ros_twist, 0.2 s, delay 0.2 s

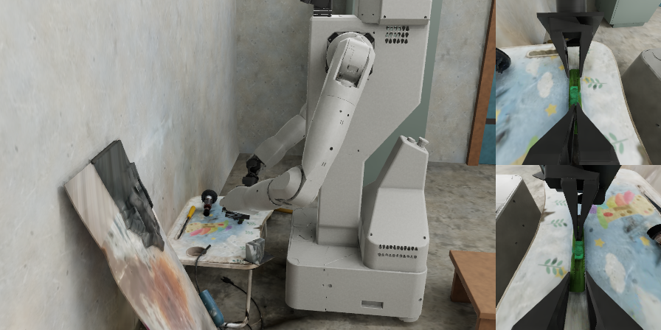R 388 -161 14, 5 78 -63, 100 -6 1, 23. L 392 -80 21, -9 -82 -57, -99 10 0, 3. Camera 94 1791 935, 14 -93 -34, -99 -15 0

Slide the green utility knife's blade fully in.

right_twist: {linear: {x: 0.000, y: 0.000, z: -0.002}, angular: {x: 0.00, y: 0.00, z: 0.00}}
right_gripper: {position: 0.000}
left_twist: {linear: {x: -0.020, y: -0.038, z: -0.001}, angular: {x: 0.00, y: 0.00, z: 0.00}}
left_gripper: {position: 0.003}
